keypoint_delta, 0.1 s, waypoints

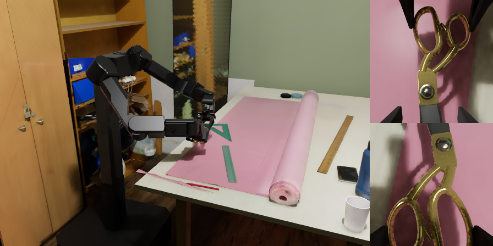R 76 721 1698, 17 77 62, 97 0 -26, 68. L 112 695 1800, -14 76 -63, -98 -1 21, 45. Camera 796, 0 34 94, 100 0 0

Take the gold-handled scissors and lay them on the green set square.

R499501499542498491462498512 L501498501508502498500501502
